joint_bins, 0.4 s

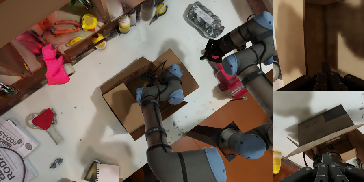R joints -103 -93 -111 -68 127 102, 469 -334 357, 11 59 -80, -91 38 16, 0. L joints -119 -128 -95 -75 133 -39, 500 38 144, 1 76 -65, -2 -65 -76, 0. Camera 430 92 1373, 10 -7 -99, -59 -81 0

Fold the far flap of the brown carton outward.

128 128 128 128 128 128 1 142 166 115 135 110 158 0
